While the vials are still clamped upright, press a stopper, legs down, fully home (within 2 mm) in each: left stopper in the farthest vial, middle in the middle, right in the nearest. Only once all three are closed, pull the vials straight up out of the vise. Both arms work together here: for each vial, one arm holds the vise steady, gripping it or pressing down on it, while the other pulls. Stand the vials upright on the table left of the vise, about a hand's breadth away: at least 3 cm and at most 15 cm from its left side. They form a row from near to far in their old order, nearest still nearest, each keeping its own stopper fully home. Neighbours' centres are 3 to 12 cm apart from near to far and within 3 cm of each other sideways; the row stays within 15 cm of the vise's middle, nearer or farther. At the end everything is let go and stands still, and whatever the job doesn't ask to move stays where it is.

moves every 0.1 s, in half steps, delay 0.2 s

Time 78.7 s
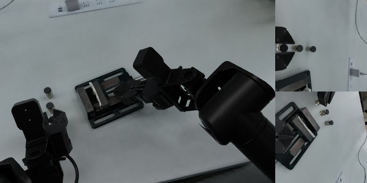C562 R489686340431567527536500593000e588645258 L448686325476569568595500532018e421649204

L503506496
L503506496
L503506496
L501504496
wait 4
R504482499 L500500498500500500514
R508464499 L500498500500500500513
R522440499502498502515 L500482498500500500511
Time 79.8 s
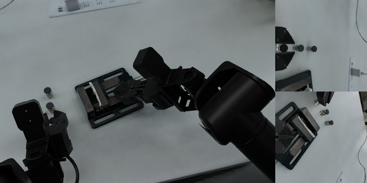C562 R489686340431567527536500593000e588645258 L448687324477569568595501532018e421649204

R534420501505498505515 L500460500502500500505
R557422500505500505540 L501434496504500501524
R568434494504500503537 L504420488504498501523
R563452495504500503540 L506426485504498501540
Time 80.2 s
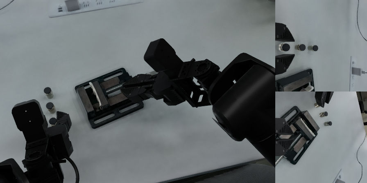C562 R496677338431568526536501593014e593643259 L449684322477571567595501531032e421649204

R545464497504500503540 L508444485504500501534
R533474497504500503531 L506458487504500501524
R525476498504498503519 L504466488504500501511
R514480500504498503508 L501476494e510506498
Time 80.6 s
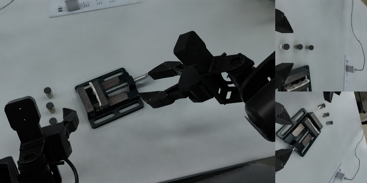C562 R508671337431568527537501593063e602641256 L451673318477570568595501531073e420648205

R510482500504498503534 L501482494502498500529e512508498
R508482499502498502532 L501482494502498500528
R510482500502500502525 L503482494502500500522
R508482501504500503511 L501482494502500500509
